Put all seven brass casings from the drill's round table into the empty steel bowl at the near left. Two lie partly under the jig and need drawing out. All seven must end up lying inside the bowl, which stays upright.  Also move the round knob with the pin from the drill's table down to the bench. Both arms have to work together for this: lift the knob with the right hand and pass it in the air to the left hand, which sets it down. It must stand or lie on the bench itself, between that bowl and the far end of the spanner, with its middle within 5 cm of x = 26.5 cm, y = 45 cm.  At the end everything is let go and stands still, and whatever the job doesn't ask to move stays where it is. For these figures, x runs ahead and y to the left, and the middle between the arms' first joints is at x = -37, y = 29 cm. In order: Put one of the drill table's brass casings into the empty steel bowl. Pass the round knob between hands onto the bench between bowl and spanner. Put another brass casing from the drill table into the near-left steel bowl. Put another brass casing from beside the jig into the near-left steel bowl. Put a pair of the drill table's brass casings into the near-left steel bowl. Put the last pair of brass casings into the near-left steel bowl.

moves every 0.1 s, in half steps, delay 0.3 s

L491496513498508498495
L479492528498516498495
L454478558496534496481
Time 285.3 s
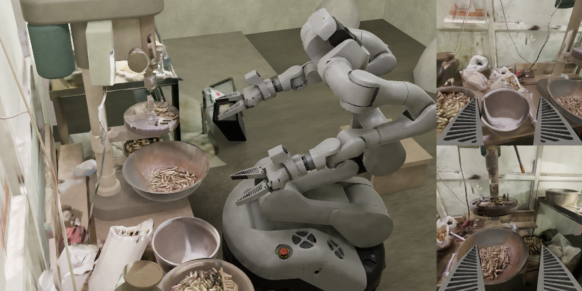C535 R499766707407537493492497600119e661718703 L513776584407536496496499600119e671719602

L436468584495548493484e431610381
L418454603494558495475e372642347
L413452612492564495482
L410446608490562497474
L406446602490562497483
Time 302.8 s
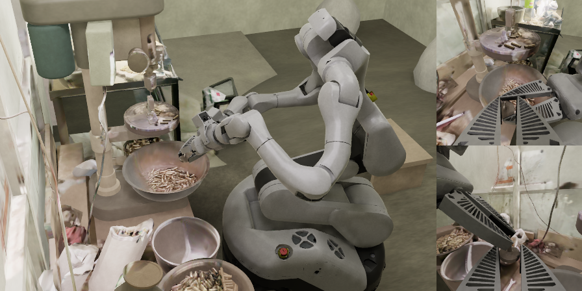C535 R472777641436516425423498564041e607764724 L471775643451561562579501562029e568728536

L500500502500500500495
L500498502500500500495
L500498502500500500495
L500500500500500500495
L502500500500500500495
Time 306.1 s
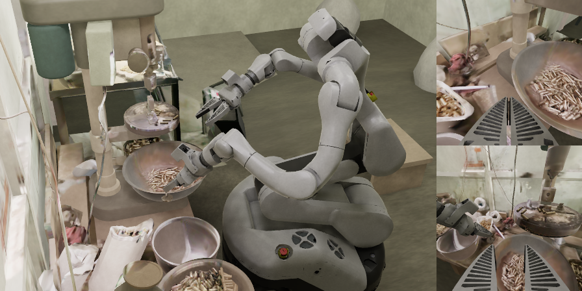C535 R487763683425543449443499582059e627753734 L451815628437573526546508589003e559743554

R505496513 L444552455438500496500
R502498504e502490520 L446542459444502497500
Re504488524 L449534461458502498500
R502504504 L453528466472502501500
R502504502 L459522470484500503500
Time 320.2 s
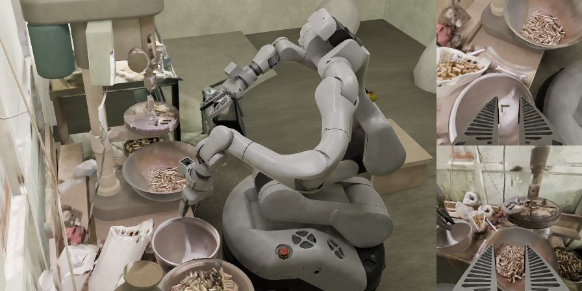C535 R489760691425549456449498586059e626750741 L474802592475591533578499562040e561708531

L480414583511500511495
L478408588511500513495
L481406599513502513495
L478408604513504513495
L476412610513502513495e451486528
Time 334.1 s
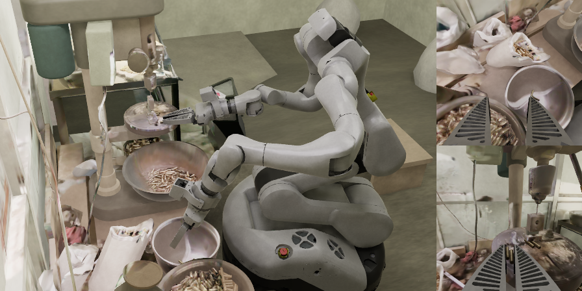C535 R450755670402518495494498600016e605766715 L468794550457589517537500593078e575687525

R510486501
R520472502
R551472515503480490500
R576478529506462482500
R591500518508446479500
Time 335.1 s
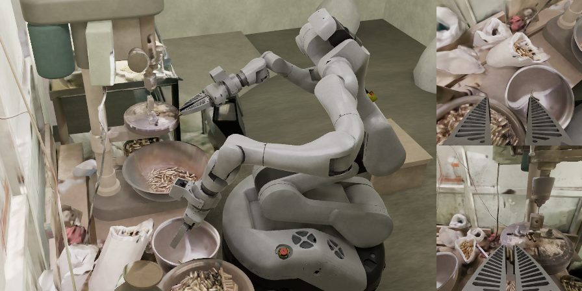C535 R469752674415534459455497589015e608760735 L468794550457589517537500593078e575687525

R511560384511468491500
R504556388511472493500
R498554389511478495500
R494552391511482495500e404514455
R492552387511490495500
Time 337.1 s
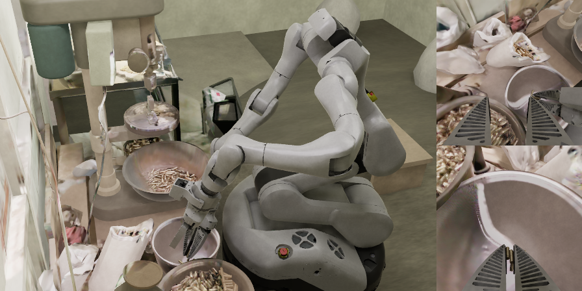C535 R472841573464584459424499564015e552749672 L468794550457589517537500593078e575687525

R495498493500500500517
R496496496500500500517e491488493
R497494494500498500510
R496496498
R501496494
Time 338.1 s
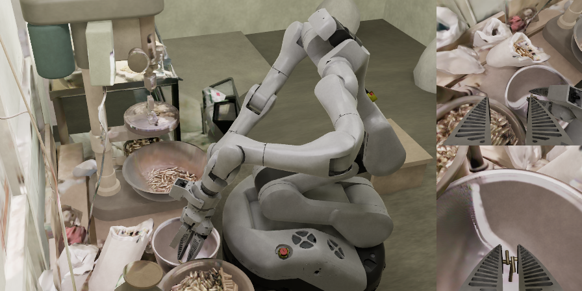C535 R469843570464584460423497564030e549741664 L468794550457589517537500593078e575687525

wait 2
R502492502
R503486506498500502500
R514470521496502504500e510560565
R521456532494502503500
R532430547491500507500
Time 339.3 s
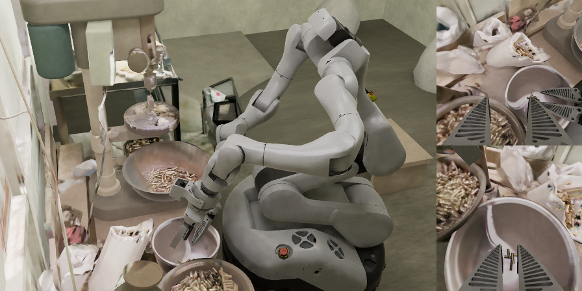C535 R475820576458576451423498564033e555758687 L468794550457589517537500593078e575687525

R511422616489492511500
R507430621489490511500e501490659
R496438628491492511500e504472669
R485440635491496513500
R490442634491502511500
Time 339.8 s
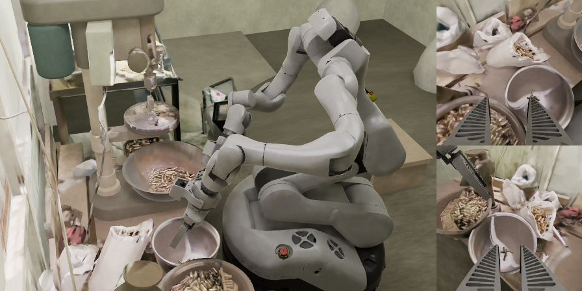C535 R482794599454564438419500559042e563764715 L468794550457589517537500593078e575687525

R496448630493506509500
R498452624493510507500
R501454623493514505500
R505458621493518505500
R507462617493520505500e617462539
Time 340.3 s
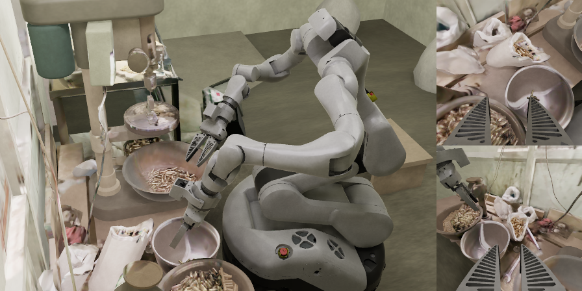C535 R478773632447551433420497560042e572754750 L468794550457589517537500593078e575687525

R507466615492522503495e621480511
R499464618490524503495
R477464614487532511495
R455466614486542517500
R429476590484548525500
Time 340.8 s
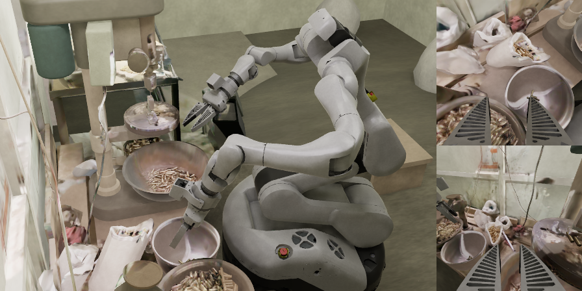C535 R474756664431540440433495574038e596744763 L468794550457589517537500593078e575687525

R410486564483550529500
R410496536488536523500
R414496522494524518500
R439498512499514512500
R459494506499506506500
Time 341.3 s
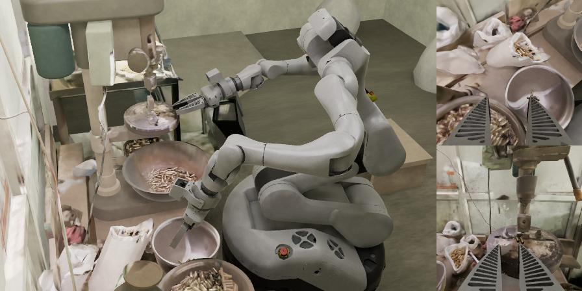C535 R459752684408520465464498593034e612750752 L468794550457589517537500593078e575687525

R479496506
R491498507
R500502504
R500502504e505504492
R500502504
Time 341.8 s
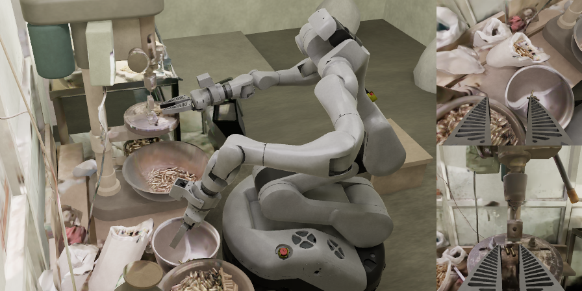C535 R448752685405513472472498596034e605756746 L468794550457589517537500593078e575687525

R500498504
R500498504
R500498504
hold
hold
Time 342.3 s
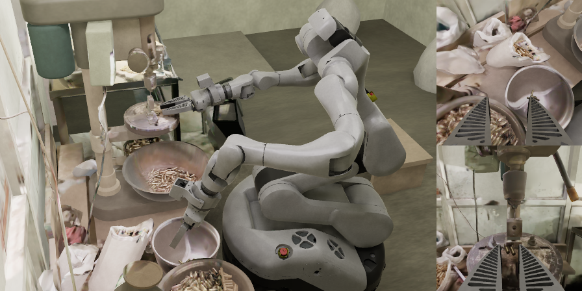C535 R448753685405514473472499596034e605757745 L468794550457589517537500593078e575687525

hold
R486508497500498500500
R471514491500496502500
R471512489
R478506494
R488504495
R496504496
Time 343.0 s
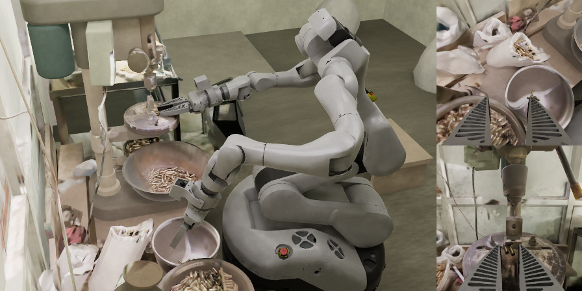C535 R445755685405513472471498596034e603758744 L468794550457589517537500593078e575687525

R498502496500500500495
R500502496500500500495
R500502496500500500495
R500502498500500498495
R500502498500500498495
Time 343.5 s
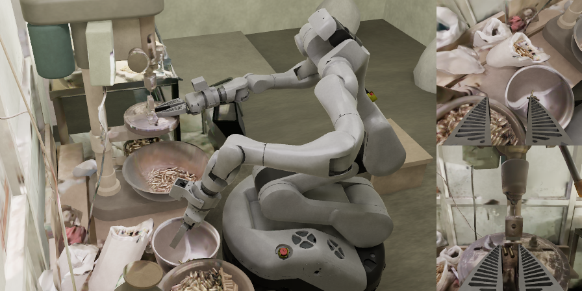C535 R443755685405512471471497596030e601759744 L468794550457589517537500593078e575687525

R500502500500500500495
R500502500498500500495
R500502498498500500495
R500502498500500500495
R500502498500500500495
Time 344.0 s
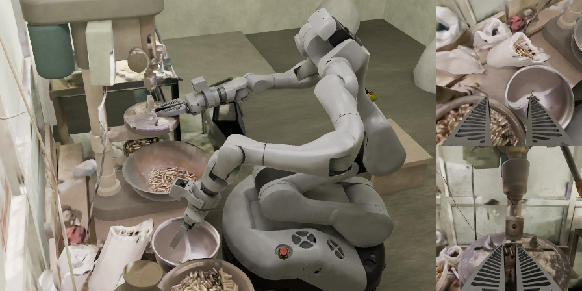C535 R443755684405513472471497596019e600759744 L468794550457589517537500593078e575687525

R500502500500500500495
R500502500500500500495
R500502500500500500507
R506500503
R512500505
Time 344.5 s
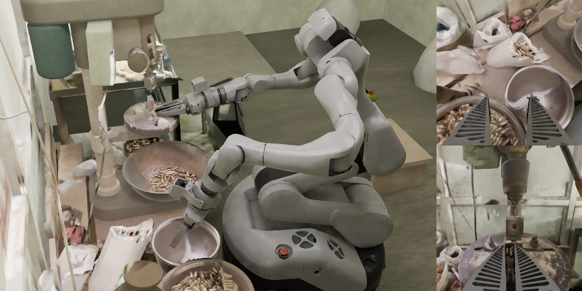C535 R443755684405512472471498596015e601759744 L468794550457589517537500593078e575687525

R523500510
R531500515
R533490513
R531480511
R527476509
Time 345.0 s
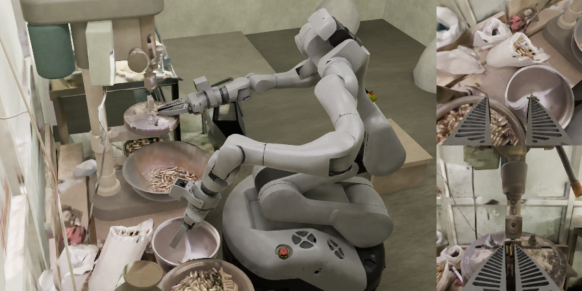C535 R446755686405512472471498596015e604757745 L468794550457589517537500593078e575687525

R523478508
R517482508
R512488505
R506494503
R502496502
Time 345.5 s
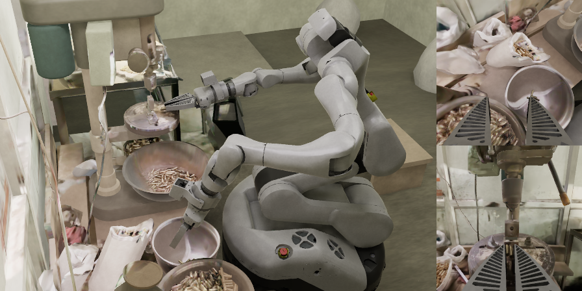C535 R452751688405512471471498596015e610754747 L468794550457589517537500593078e575687525

R500496504
R500496504
hold
hold
R513500495502494496500
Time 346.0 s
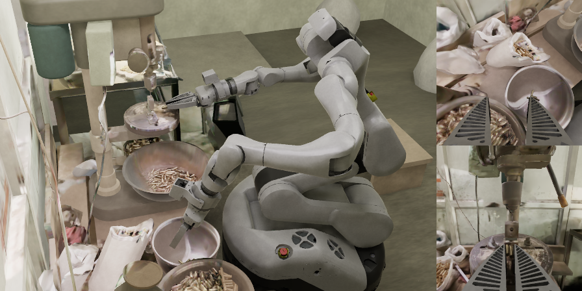C535 R453750688405513471471498596015e611753748 L468794550457589517537500593078e575687525

R525500488505488490500
R558510463510472481500
R584518443514460475500
R590538418517454471500
R585550401517454471500
R558552393516462481500
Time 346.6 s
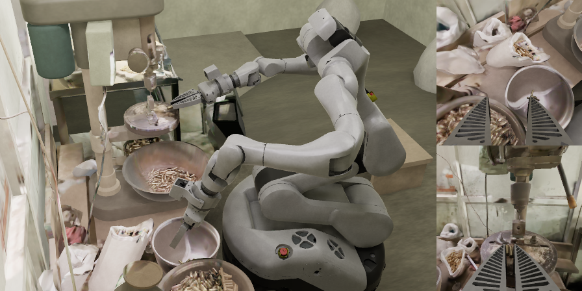C535 R461749685411522460458496591015e610749754 L468794550457589517537500593078e575687525

R534552389513468489500
R516552389513474493500
R504546394513478495500
R496540395510480497500e391540460
R490536397510482499500e399550436
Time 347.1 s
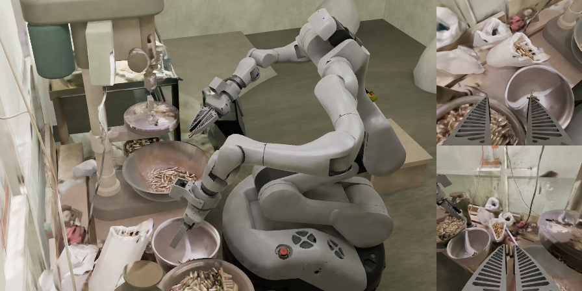C535 R479764657437545437429499570015e595744763 L468794550457589517537500593078e575687525

R486534392510486499500
R484534390510488499500
R484536386508490499500
R488540386508492497500
R491546385511496495500
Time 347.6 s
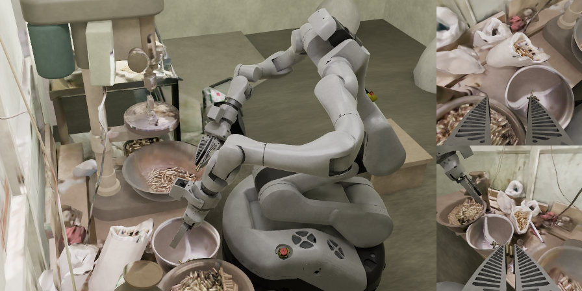C535 R484782629453556432418499557015e571754750 L468794550457589517537500593078e575687525

R491550383513500495500
R491558385513500495500
R490566389513500493500
R481578402515502493500
R476586409515500493500
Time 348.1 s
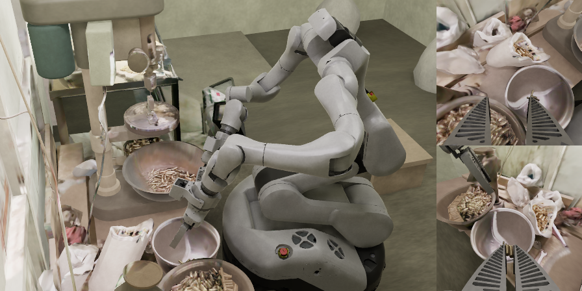C535 R484798600460566437415499553015e557762721 L468794550457589517537500593078e575687525

R467592423515500491500e455464405
R462596432515500491500
R461588442513500493500
R463580448513500495500
R469554461508500497500
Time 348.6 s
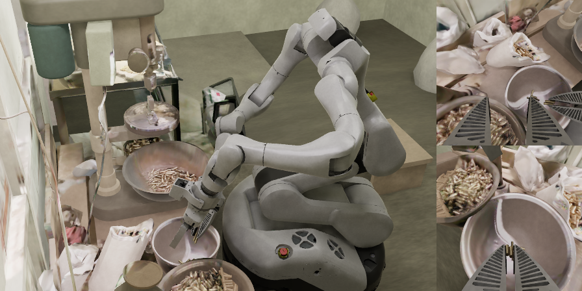C535 R480824578466578448415499553015e549757694 L468794550457589517537500593078e575687525

R477530468506498501500
R486516481
R489504485
R493500493500498500516
R494496495500500500516
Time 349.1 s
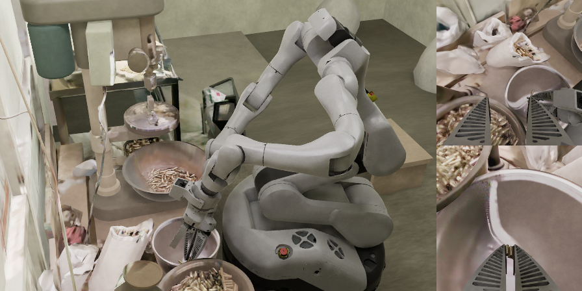C535 R474842569471584455415499553015e545745673 L468794550457589517537500593078e575687525

R494496497500500502510
R494496497
R494498499
R494498499
R496498500
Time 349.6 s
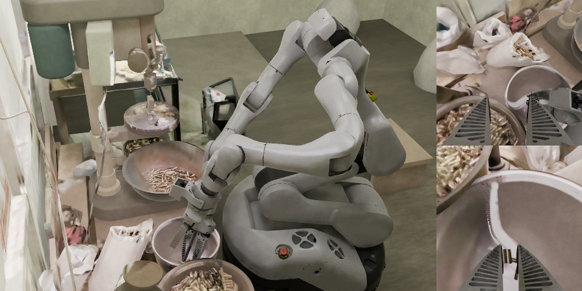C535 R474842568471585455415499553029e545743669 L468794550457589517537500593078e575687525

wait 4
R500492502
R503484506500500502500
R512470519496500504512
R523456528492500503512
R532434545490500503520
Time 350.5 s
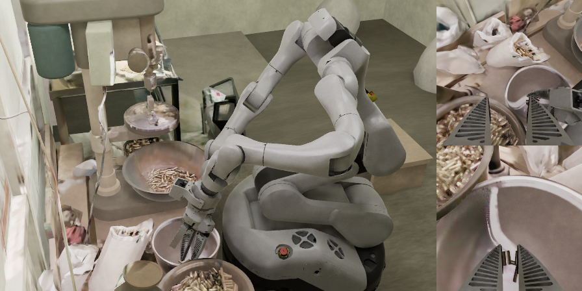C535 R473840567470584455415498553030e545744672 L468794550457589517537500593078e575687525

R539416554487500505516
R540410562489500505522
R542410564489500505516
R536412564494498503519
R534418565498498500513
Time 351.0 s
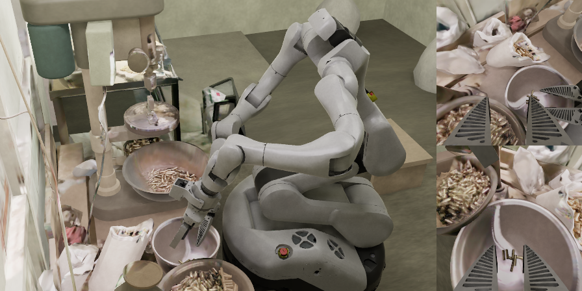C535 R477820575464577447415497553058e546755691 L468794550457589517537500593078e575687525

R523434556502498498513
R522452546504498496508e478490520
R517464534505498494506e459482526
R493468535
R492478523504500500500
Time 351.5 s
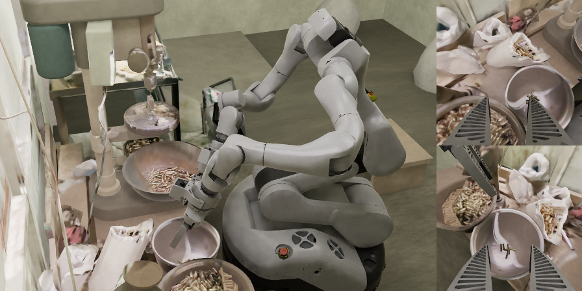C535 R483797590463574444416498553084e550760703 L468794550457589517537500593078e575687525

R503490514e472484518
R503496506e481488514
R497500506
R506502501
R508502499
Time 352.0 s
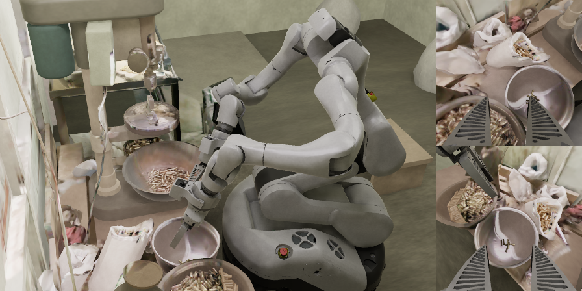C535 R483791596464576446415498553088e543756707 L468794550457589517537500593079e575687525

R508502497
R508502497
R506502499
R504502498
hold
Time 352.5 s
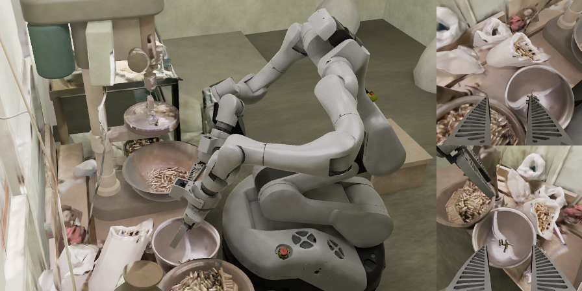C535 R482791596463576446416497554088e542756708 L468794550457589517537500593079e575687525

hold
hold
hold
hold
hold
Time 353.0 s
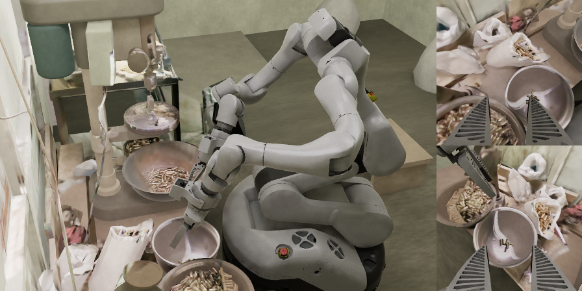C535 R483791596464576446415498553088e542756708 L468794550457589517537500593079e575687525

hold
hold
hold
hold
hold
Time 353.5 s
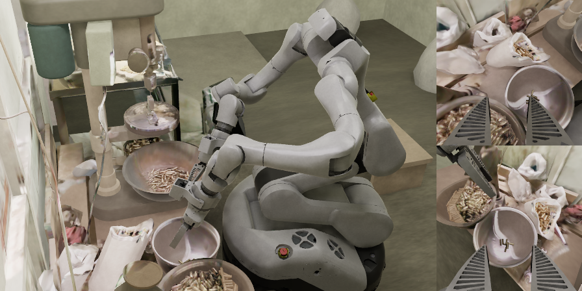C535 R483791596464576446415498553088e542756708 L468794550457589517537500593079e575687525

hold
hold
hold
hold
hold
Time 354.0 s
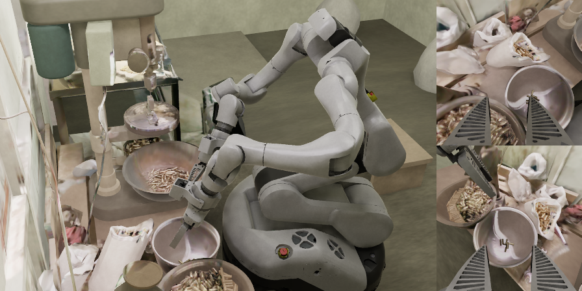C535 R483791596464576446415498553088e542756708 L468794550457589517537500593079e575687525

done
